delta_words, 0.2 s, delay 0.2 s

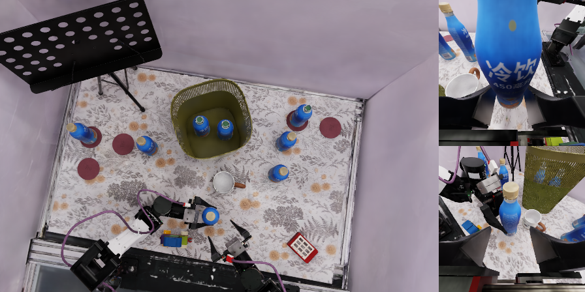R 6 1303 -96, -57 18 80, 81 0 58, 86. L -26 1403 -52, 98 10 -17, -17 -4 -98, 52. Camera 1547, 0 99 14, 100 0 0

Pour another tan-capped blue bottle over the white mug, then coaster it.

R open 1 L right 5 up 13 near 1 tipaway 2 cw 3 tipright 2 close 41
